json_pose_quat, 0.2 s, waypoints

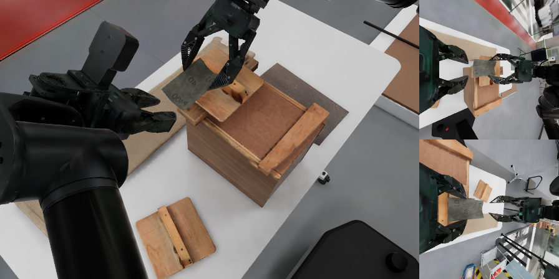R 559 79 278, 10 67 -74, 99 1 14, 64. L 551 178 283, 4 -71 -70, -100 0 -5, 39. Camera 234 389 780, 36 -38 -85, -73 -68 0
{"right": {"position": [0.559, 0.079, 0.278], "rotation": [0.206, -0.639, -0.679, -0.296], "gripper": 0.064}, "left": {"position": [0.551, 0.178, 0.283], "rotation": [0.255, 0.646, -0.659, 0.289], "gripper": 0.039}}

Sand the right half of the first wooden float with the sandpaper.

{"right": {"position": [0.571, 0.046, 0.291], "rotation": [0.203, -0.653, -0.681, -0.262], "gripper": 0.053}, "left": {"gripper": 0.038}}
